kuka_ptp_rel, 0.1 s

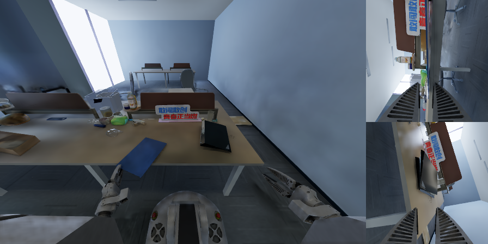R joints -140 -39 32 -102 -38 33 -21, 197 -431 110, 94 23 -24, 29 -20 94, 39. L joints 104 16 -7 -80 67 -2 41, 285 441 7, 98 20 0, 1 -3 -100, 29. Base. Camera -114 23 636, 84 0 -55, 0 -100 0

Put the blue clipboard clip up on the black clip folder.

R: GRIP(39.5)
L: PTP_REL {A1 -0.17, A2 0.00, A3 -0.04, A4 0.26, A5 0.00, A6 0.00, A7 0.00}
L: GRIP(30.4)
